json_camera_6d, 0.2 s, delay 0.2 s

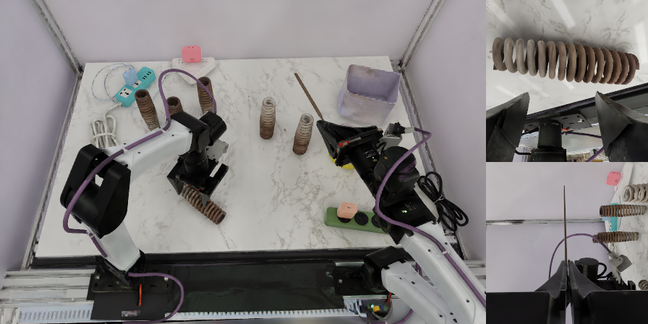R 180 -81 774, -37 -80 47, 2 50 86, 3. L -133 86 944, -1 54 84, 89 39 -24, 76. Camera 936, -1 -49 -87
{"right": {"position": [0.180, -0.081, 0.774], "rotation": [0.930, -0.326, 0.173, 0.016, 0.505, 0.863], "gripper": 0.003}, "left": {"position": [-0.133, 0.086, 0.944], "rotation": [0.464, -0.743, 0.483, 0.886, 0.395, -0.245], "gripper": 0.076}}

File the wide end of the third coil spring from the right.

{"right": {"position": [0.180, -0.081, 0.774], "rotation": [0.930, -0.326, 0.173, 0.016, 0.505, 0.863], "gripper": 0.000}, "left": {"position": [-0.137, 0.074, 0.950], "rotation": [-0.399, -0.686, 0.609, 0.909, -0.385, 0.162], "gripper": 0.076}}
